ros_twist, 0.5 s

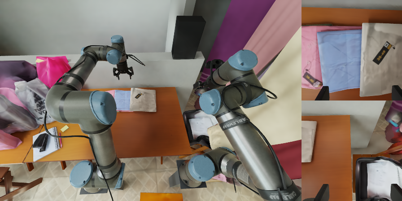R 371 -364 409, 43 0 -90, -1 -100 -1, 88. L 637 138 275, 0 0 -100, 6 -100 0, 87. Camera -101 -34 919, 62 -3 -78, -4 -100 0

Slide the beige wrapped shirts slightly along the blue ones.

finished: true
